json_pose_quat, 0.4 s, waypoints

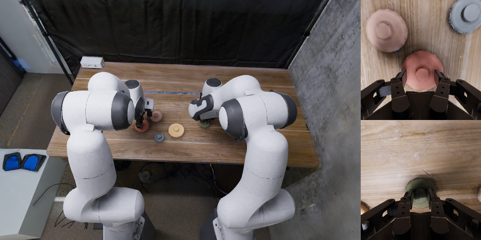R 541 -141 37, 1 0 -100, -5 -100 0, 26. L 515 227 38, 1 -1 -100, -100 -2 -1, 51. Camera -157 15 1114, 54 -1 -84, 2 -100 2
{"right": {"position": [0.541, -0.141, 0.037], "rotation": [0.001, -1.000, 0.026, -0.003], "gripper": 0.026}, "left": {"position": [0.515, 0.227, 0.038], "rotation": [0.000, -0.713, 0.701, -0.004], "gripper": 0.051}}

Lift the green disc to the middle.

{"right": {"position": [0.537, -0.141, 0.033], "rotation": [0.001, -1.000, 0.026, 0.002], "gripper": 0.000}, "left": {"position": [0.510, 0.227, 0.041], "rotation": [-0.004, -0.713, 0.701, 0.000]}}
